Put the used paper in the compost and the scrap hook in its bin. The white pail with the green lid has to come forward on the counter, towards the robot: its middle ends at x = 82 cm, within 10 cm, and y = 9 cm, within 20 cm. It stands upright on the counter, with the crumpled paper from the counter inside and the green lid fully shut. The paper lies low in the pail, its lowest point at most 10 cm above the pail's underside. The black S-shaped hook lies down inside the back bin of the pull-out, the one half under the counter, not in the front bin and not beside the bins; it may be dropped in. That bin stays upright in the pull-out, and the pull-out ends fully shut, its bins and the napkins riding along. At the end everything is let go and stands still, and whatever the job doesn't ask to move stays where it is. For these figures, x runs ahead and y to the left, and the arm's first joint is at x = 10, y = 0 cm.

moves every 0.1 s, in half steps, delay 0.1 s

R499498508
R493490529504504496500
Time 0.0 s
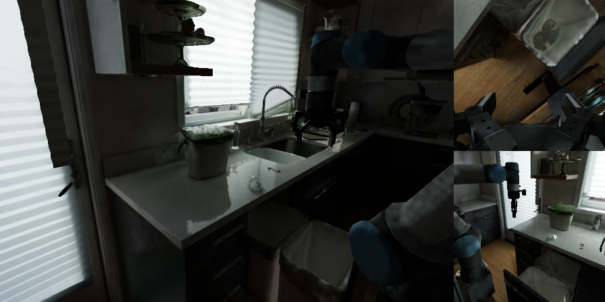C517 R570547420502600499600498494085

R484480560509510491500
R471470593515516488500
R456466623521518488500
R437464649527522485500
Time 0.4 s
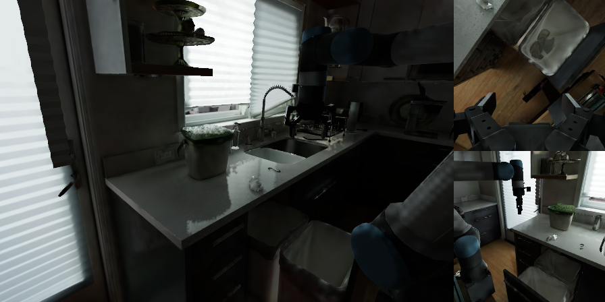C517 R567543432507600506599493487085

R414468667533526487500
R388474682537530488500
R360486687544534494500
R333500684546536497500
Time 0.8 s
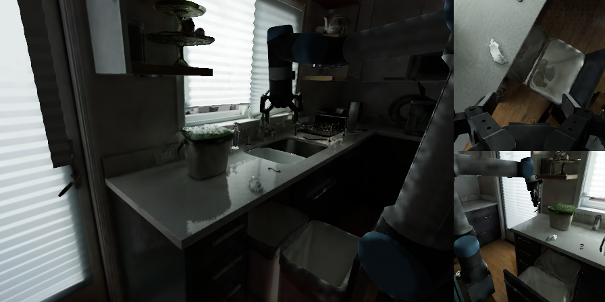C517 R546536468519594528593492465085

R310518672551536503500
R292536653551534509500
R280554629554534515500
R275568599552532521500
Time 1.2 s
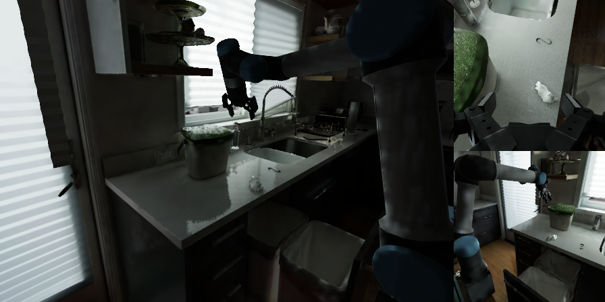C517 R510540497523582553583512445085

R278582566551530525500
R289590537549528527500
R308596511545524528500
R332594493539520528500
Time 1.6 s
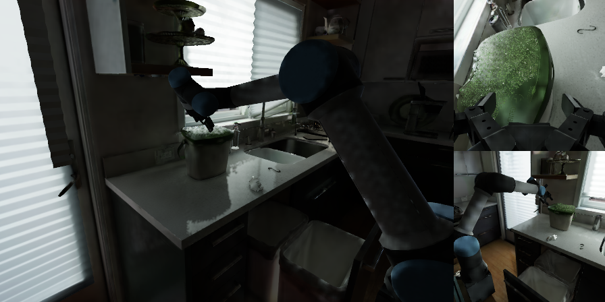C517 R475553507523567570569540440085

R359590480533516527500
R389578475526514523500
R419562474520510518500
R452542481511506511500
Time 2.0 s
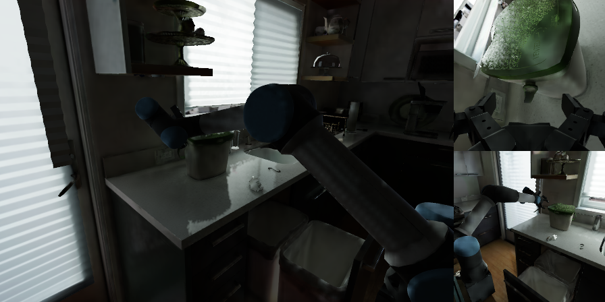C517 R449568503520554582553564445085

R479524490505502506500
R496512496
R500508498
R500508498
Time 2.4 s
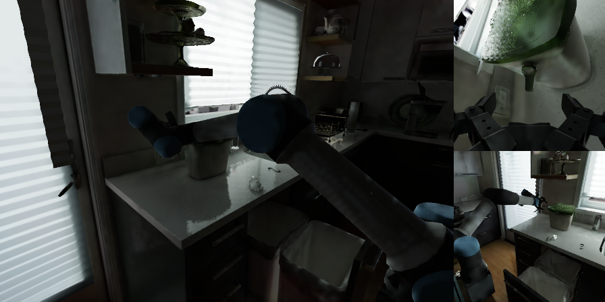C517 R446570502519553583551567446085

R500506498
R500506498
R500506498
R500506498
R500504498
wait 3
R505518530
R521548584498498498500
R529560608
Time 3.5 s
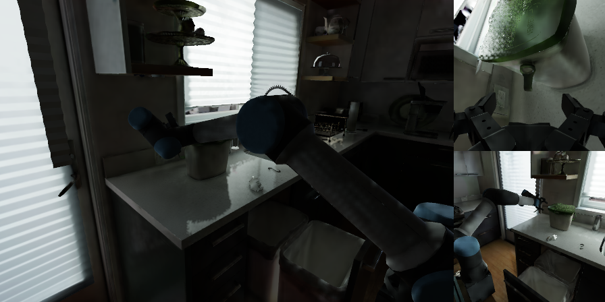C517 R447572505519553583551566446085

R521538572
R509510525
R502496504
R502496504
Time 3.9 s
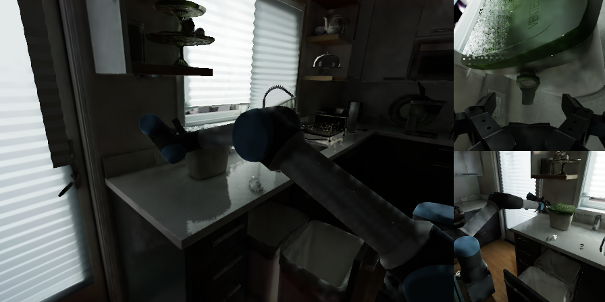C517 R450579516519554582552566445085

R502496504
R502496504
R502496504
R502496504
R500496502
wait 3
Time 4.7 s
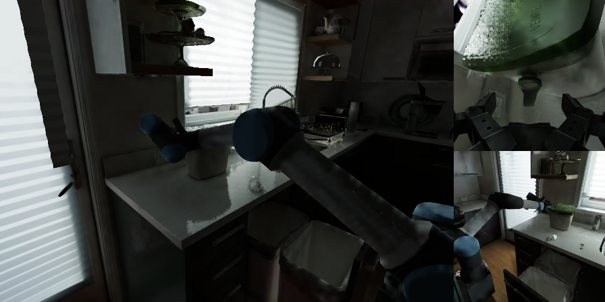C517 R450579516519553582552566445085

hold
R500500500502498500460
R500500500502498500460
R502500500500500500460
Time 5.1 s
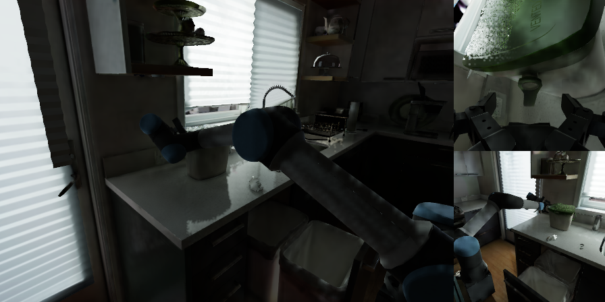C517 R450579516519553583552566446077

R502500500500500500460
R500498500500500502460
R500496500500500502460
R500496500500500500470
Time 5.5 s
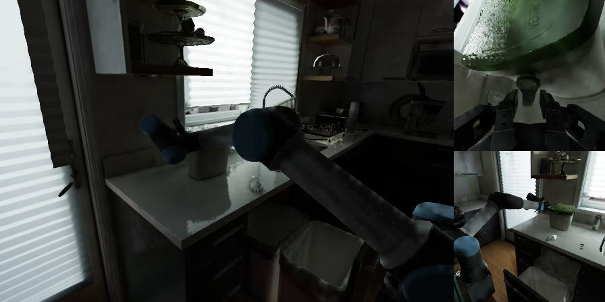C517 R450579516518553583552566446016

R500498500500500500484
R500498500500500500484
R500502500500500500484
hold
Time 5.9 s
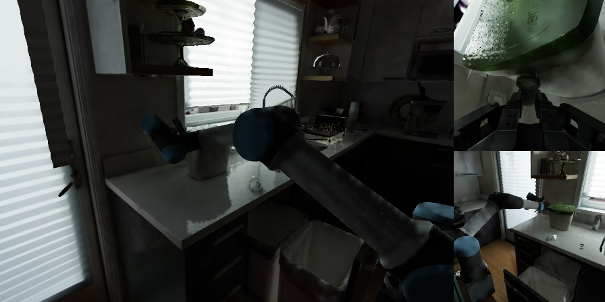C517 R450579516518553583552566446016

hold
hold
hold
R507502489500496500490
R512500479500492500490
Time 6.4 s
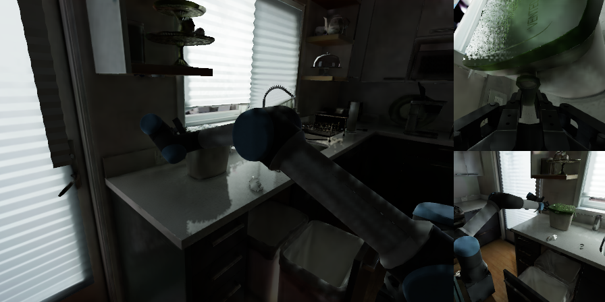C517 R450579516518553583552566446016

R515498472500488500490
R513498473500488500490
R513496471500488500490
R513496471500488500490
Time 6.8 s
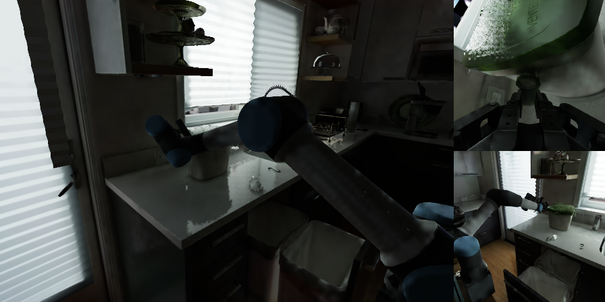C517 R453579511512553584556566450016

R513496469500488500490
R511496469500488500490
R511496469500488500490
R511496469500488500490
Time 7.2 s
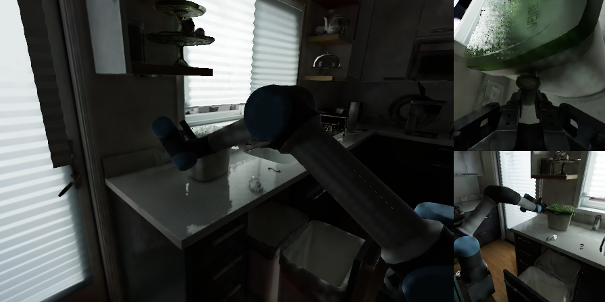C517 R456579506506553585559566454016

R511496469500488500490
R511496469500488500490
R511496469500488500490
R511496467500486500490
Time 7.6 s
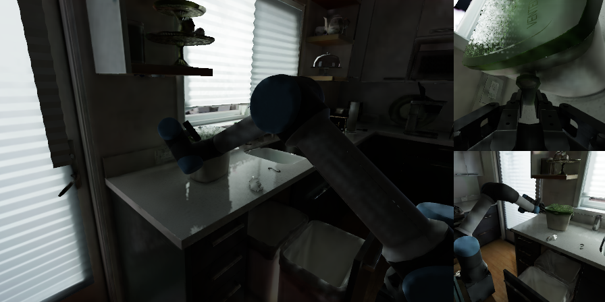C517 R458579501501553585562566458016

R513496467500486500490
R511496469500488500490
R513496471500488502490
R513496471500488500490
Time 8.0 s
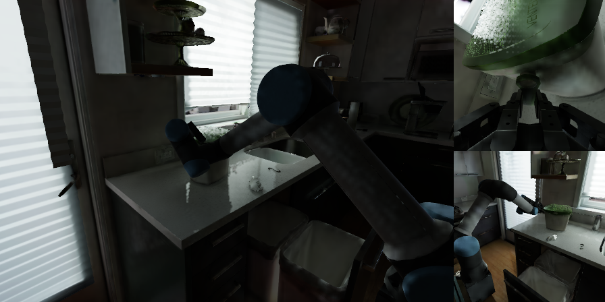C517 R461579495494553585565566463016

R513494469500486500490
R513494471500488500490
R513494471500488502490
R513496471500488500490
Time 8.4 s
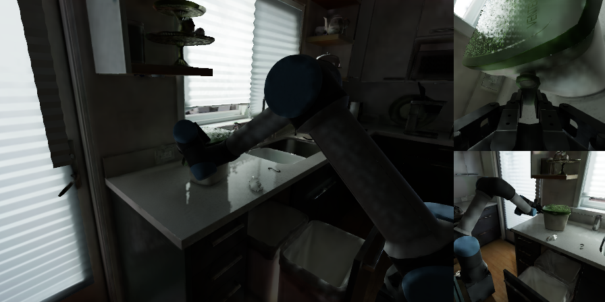C517 R463579491488553584568566468016

R513496471500488500490
R513496471500488500490
R513494471500488502490
R513494471500488500490
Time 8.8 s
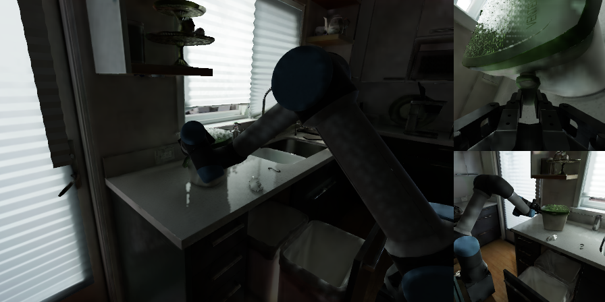C517 R466579485481553583570566473016

R513494471500488500490
R513496471500488500490
R513496471500488502490
R515496470502488502490
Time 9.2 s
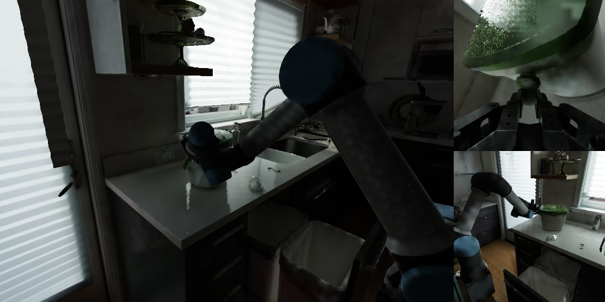C517 R469579480475554581572566478016

R515494470502488500490
R513494471500488500490
R513494471500488500490
R513494471500488502490
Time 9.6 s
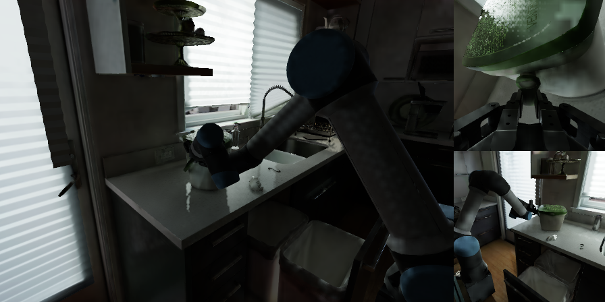C517 R471579474470554579573566483016

R515496470502488500490
R513494473500488500490
R513494471500488500490
R513494471500488502490
